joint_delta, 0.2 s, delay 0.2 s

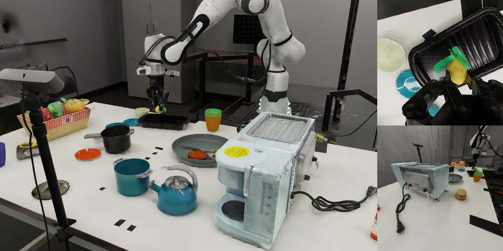R joints -25 29 -28 -111 20 135 -51, 376 -479 89, -1 3 -100, 24 97 3, 33. Camera 1616 296 555, -84 -41 -36, -44 90 0

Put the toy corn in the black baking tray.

R517467493457496512529467
